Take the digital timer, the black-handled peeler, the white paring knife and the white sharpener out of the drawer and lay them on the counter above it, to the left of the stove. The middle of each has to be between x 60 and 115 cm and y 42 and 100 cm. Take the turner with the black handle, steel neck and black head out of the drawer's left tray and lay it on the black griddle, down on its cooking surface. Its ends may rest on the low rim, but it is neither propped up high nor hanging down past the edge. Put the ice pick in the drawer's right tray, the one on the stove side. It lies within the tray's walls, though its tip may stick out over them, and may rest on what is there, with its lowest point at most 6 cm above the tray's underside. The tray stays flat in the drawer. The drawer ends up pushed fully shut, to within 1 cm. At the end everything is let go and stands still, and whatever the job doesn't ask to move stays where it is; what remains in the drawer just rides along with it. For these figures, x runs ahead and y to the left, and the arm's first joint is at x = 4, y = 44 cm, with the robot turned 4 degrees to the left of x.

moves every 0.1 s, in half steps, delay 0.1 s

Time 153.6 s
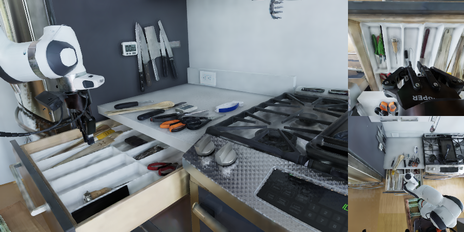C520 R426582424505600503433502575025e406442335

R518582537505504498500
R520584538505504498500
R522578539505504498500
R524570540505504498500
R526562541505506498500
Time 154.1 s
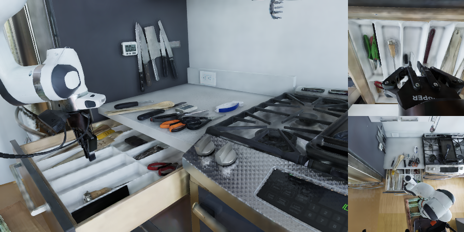C520 R425597424505600503433501574025e408444348

R527544542505506498500
R529536543505506498500
R530530546506504497500
R530526546506504497500
R531526544506506497500
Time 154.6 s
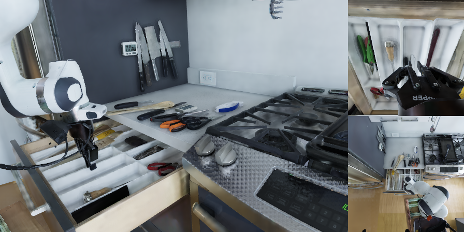C520 R424604423505600502433501574025e409447356

R531526544505506498500
R533526545505506498500
R533526545505506498500
R533522545506506497500
R531516544506504497500
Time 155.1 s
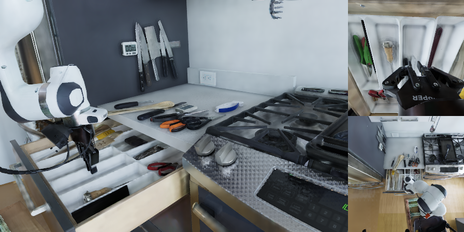C520 R424608424505600502433501574025e410449360

R532512542506504497500
R532508542506504497500
R532506542506506497500
R532506542506506497500
R527506535504504497500
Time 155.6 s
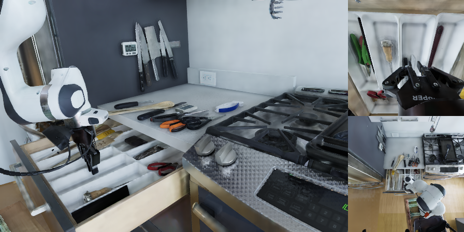C520 R425608425505600503433501575025e410450362

R516508525
R506506515
R502502505
hold
R497496496
